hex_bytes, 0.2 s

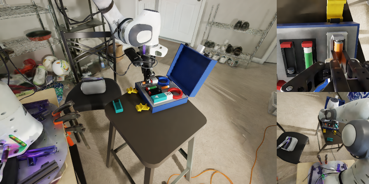R 58 441 633, 1 100 0, -36 1 93, 13. Camera 441, 2 64 77, 100 -3 0

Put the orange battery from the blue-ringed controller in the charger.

80B7FE7F7800800800FFB
